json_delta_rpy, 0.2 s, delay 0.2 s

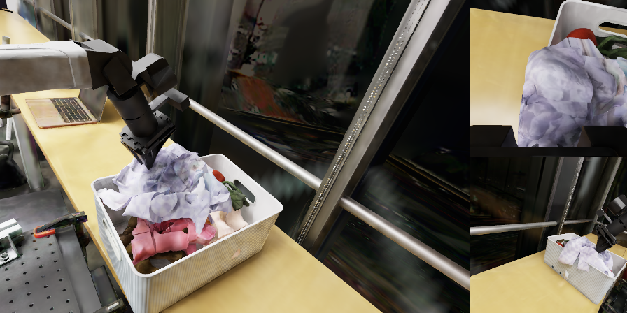R 476 89 216, 49 21 -85, 31 -95 -5, 22. Camera 281 -387 560, 62 62 -49, 77 -60 22

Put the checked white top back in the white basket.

{"arm": {"position": {"x": 0.3, "y": 0.3, "z": -0.2}, "rotation": {"roll": 0.0, "pitch": -0.3, "yaw": 0.1}, "grip": 0.65}}
